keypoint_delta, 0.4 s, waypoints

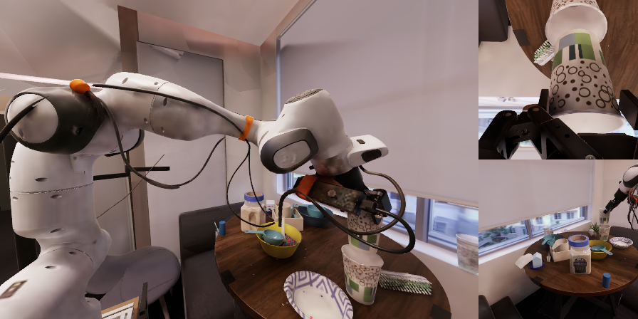R 310 174 385, 54 81 24, -41 0 91, 73. Camera 401, 0 7 100, 100 2 0

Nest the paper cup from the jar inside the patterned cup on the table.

R491556496507497497503498505
